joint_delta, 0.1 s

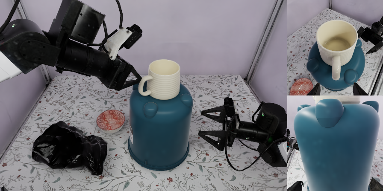R joints 15 80 17 58 -58 -2, 254 -181 176, 30 95 -4, 95 -30 -2, 94. L joints -55 91 108 -54 0 -1, 246 44 371, 47 -65 -59, -81 -59 0, 46. Camera -172 4 651, 77 2 -64, 1 -100 -1

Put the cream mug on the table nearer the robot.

L499522480533498501501
